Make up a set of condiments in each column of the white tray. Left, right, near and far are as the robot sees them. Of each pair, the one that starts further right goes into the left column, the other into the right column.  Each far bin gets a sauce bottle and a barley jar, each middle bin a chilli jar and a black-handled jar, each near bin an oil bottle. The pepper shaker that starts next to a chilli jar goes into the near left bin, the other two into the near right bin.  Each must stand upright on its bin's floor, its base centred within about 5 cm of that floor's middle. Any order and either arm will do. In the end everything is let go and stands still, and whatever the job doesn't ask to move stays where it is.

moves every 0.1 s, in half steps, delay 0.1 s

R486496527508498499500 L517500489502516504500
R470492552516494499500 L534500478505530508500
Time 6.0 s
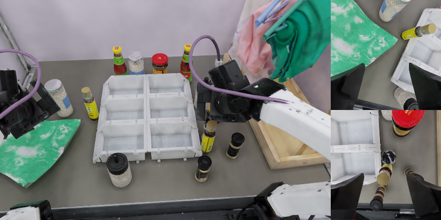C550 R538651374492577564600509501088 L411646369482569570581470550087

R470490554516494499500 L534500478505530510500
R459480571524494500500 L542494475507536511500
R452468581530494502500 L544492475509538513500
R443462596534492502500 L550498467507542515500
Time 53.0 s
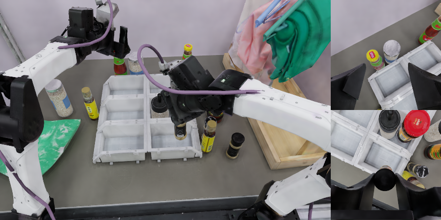C550 R509644370468575558586497550041 L460633441541537583590502456083

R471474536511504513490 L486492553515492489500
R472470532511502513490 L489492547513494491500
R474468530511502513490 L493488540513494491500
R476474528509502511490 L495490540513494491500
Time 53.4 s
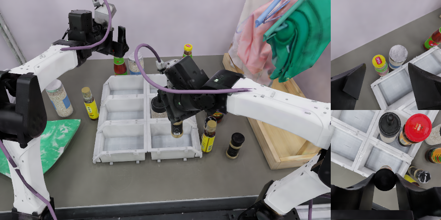C550 R507646373469574559587498549041 L457635446539533586591502458083

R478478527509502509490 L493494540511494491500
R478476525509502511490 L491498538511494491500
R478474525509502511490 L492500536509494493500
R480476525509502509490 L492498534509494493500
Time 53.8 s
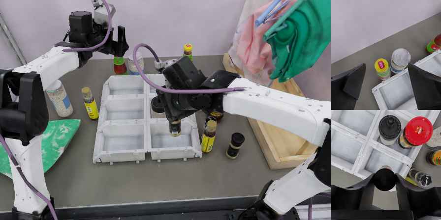C550 R506647375469574560587498549041 L457636449539530587591502459083

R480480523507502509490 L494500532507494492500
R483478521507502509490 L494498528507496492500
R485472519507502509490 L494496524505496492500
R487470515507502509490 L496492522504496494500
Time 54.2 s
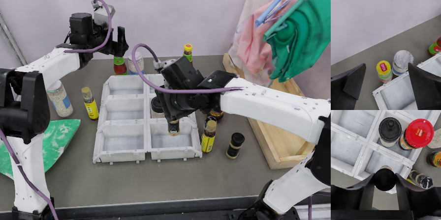C550 R505648376469574560588498548041 L456638451538528588591502459083

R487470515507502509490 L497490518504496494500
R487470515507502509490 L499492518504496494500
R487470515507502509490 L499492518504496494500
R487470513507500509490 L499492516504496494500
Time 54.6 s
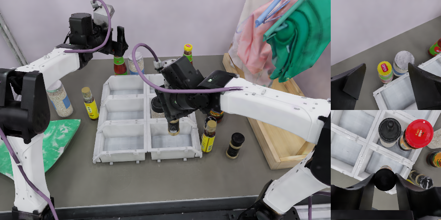C550 R505648376469573560588498548041 L456638452538527588592502460083

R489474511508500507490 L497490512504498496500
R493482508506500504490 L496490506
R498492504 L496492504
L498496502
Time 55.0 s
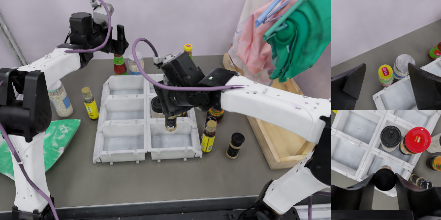C550 R503645378466570562588500548041 L456637453538525589592501461083

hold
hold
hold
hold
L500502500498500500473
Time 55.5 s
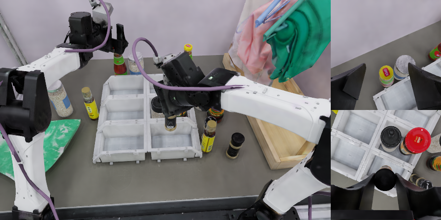C550 R503645378466570562588500548041 L456636454538524589592501461083

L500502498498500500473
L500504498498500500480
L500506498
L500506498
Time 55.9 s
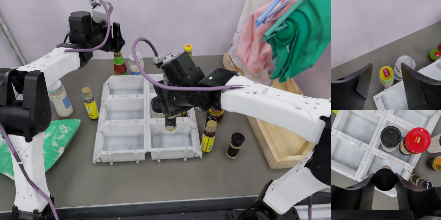C550 R503645378466570563588500548041 L456636454538524589592501461057

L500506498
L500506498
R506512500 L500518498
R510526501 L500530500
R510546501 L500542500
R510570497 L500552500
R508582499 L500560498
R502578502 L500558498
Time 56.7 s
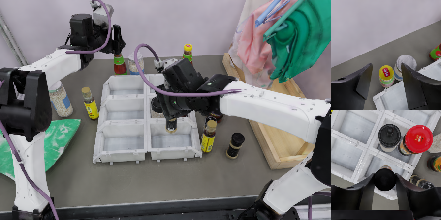C550 R504651378467570563588499547041 L456639454538525589592501461057

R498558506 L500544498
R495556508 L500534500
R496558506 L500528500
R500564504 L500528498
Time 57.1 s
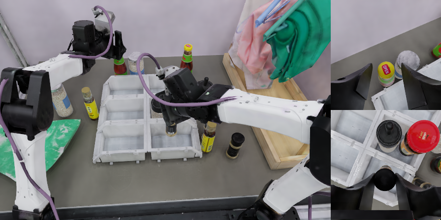C550 R504656380466568565588499547041 L456644454538525589592500461057

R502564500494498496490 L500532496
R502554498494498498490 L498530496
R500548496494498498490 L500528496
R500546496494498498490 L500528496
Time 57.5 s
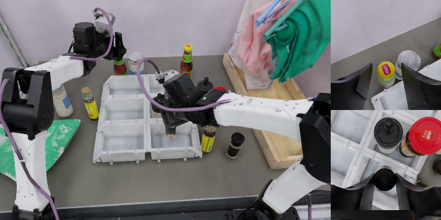C550 R504661381467568565588499547041 L456645454538525589592501461057

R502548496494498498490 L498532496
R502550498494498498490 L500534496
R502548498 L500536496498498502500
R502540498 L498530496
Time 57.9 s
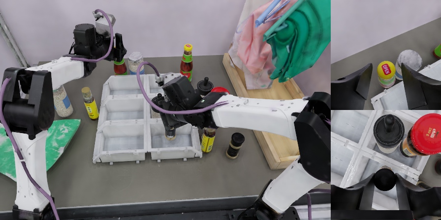C550 R504664381467569565588499547041 L456647455538524589592501461057

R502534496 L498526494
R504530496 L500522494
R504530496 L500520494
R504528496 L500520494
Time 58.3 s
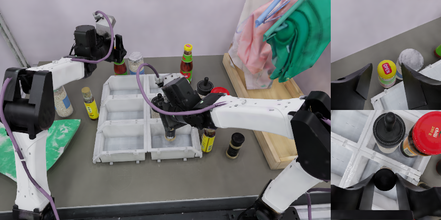C550 R503665381467569564588499547041 L456648455537525589592501461057

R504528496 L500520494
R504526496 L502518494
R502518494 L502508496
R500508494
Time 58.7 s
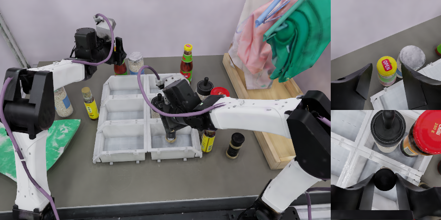C550 R504668381467569564588499547041 L455650454537526589592501462057

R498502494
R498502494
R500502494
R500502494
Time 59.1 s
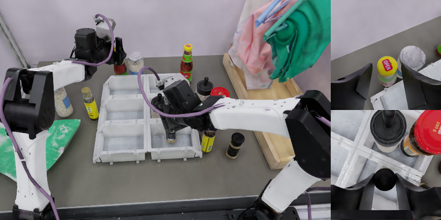C550 R504669381467570564588499547041 L455650454536525590593501462057

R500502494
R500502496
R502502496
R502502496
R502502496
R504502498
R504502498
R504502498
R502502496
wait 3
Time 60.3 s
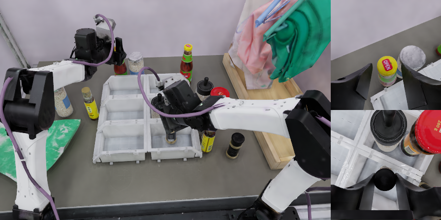C550 R504669381467570563588499547041 L455650454536525590593501462056

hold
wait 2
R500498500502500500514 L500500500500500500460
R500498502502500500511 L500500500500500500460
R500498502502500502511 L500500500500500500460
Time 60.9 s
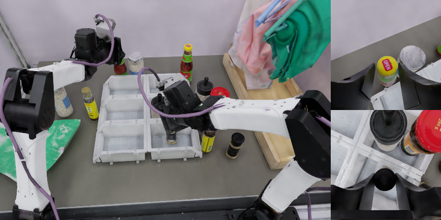C550 R504669381467570563588499547045 L455650454537525590592501462039

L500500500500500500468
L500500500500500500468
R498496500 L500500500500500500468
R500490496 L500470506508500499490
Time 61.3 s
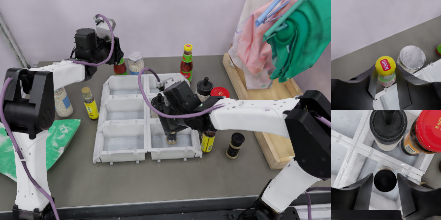C550 R504669381467570563588499547050 L455650454537525590592501462032

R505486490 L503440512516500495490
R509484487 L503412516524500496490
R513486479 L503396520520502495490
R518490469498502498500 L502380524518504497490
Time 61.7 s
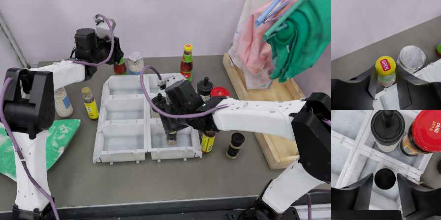C550 R505666381465568565588500547050 L455650454537525590592501462032

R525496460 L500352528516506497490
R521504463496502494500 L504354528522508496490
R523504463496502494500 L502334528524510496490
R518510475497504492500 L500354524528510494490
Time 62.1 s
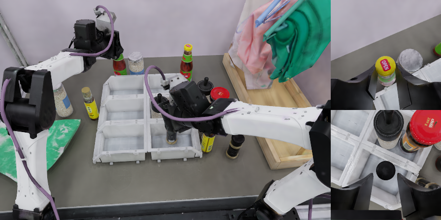C550 R506663377463566565588501548050 L455646455537531588592500461032

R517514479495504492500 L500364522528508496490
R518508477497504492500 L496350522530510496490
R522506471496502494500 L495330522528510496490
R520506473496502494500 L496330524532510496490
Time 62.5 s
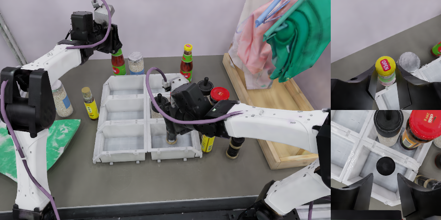C550 R508663375464566565588501548050 L455641456538534586592498460032

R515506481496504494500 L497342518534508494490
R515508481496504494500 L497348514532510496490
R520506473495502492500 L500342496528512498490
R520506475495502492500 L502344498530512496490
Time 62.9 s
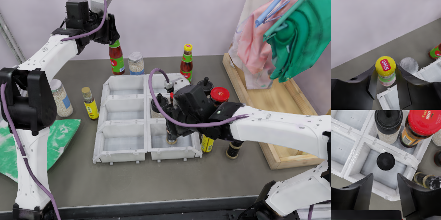C550 R509661372463566566588501548050 L453633458539533586591498459032

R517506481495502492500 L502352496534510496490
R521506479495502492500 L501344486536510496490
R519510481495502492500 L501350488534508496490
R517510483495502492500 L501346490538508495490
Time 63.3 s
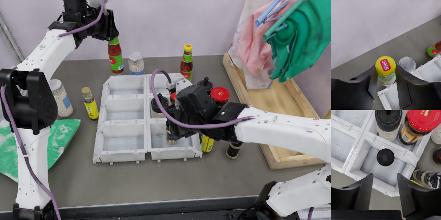C550 R510659371463566566587501549050 L453630457541536584590498457032

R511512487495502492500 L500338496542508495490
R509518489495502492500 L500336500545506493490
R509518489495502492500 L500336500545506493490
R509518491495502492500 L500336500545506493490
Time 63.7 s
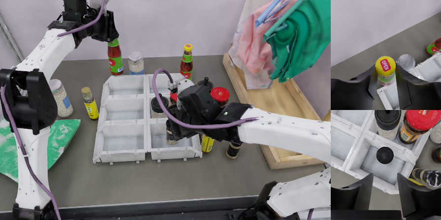C550 R511659370463566566587501549050 L453631456541537583590497456032

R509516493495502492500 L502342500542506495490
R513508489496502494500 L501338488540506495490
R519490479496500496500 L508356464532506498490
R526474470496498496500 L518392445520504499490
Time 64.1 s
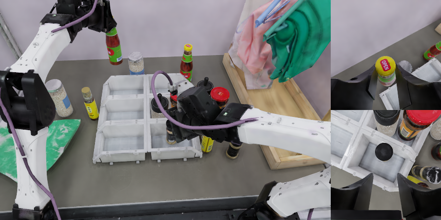C550 R512660368465568564588499548050 L453616455544527586589501454032

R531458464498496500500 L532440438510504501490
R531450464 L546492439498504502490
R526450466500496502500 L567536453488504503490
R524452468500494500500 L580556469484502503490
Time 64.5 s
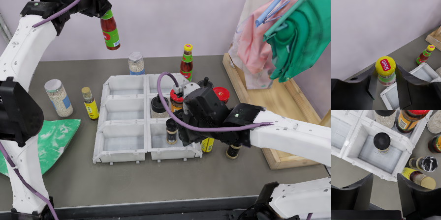C550 R517656363465569563587499550050 L455596444547517587588505452032

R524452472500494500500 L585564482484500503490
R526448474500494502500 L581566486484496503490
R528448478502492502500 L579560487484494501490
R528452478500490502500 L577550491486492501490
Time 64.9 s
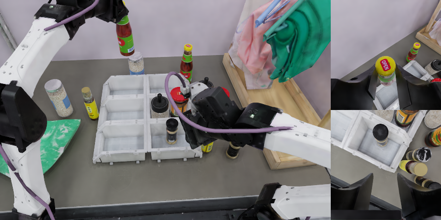C550 R522652358465570562586498551050 L469598438551520584585505447032

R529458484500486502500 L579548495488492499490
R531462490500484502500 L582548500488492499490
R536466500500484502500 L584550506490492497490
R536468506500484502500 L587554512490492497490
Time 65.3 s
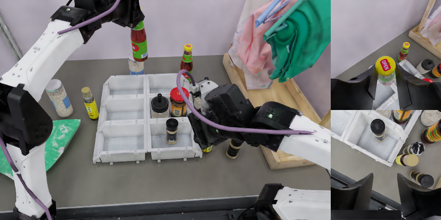C550 R527648356463571560585498553050 L482599433553522582583504445032

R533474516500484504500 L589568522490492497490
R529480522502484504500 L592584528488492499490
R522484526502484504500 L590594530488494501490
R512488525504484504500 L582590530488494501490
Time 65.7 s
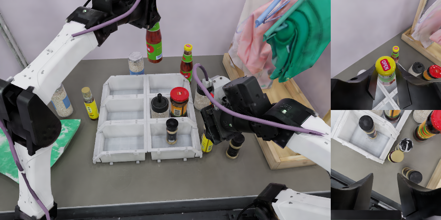C550 R535647359464572559585499553050 L494599430555521581582503443032

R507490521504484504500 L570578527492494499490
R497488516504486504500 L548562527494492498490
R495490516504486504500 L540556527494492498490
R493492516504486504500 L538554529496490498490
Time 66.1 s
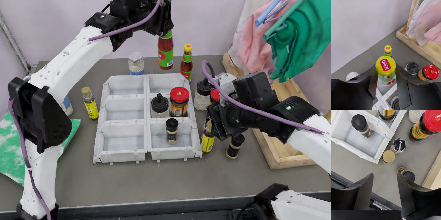C550 R539648361463572558584498555050 L503604430557524579581502441032

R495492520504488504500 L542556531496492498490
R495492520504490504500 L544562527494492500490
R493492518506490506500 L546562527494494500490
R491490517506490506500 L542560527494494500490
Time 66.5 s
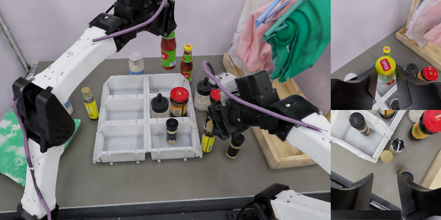C550 R540649362463573557583498556050 L506605430556524579581502442032

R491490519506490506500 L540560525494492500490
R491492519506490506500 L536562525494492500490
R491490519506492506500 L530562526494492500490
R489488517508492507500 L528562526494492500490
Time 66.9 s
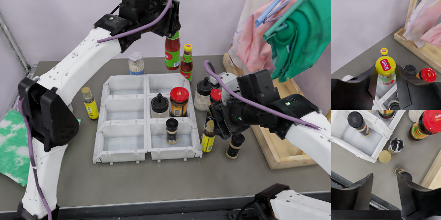C550 R541649363462574556582499557050 L509605430557523579581502441032

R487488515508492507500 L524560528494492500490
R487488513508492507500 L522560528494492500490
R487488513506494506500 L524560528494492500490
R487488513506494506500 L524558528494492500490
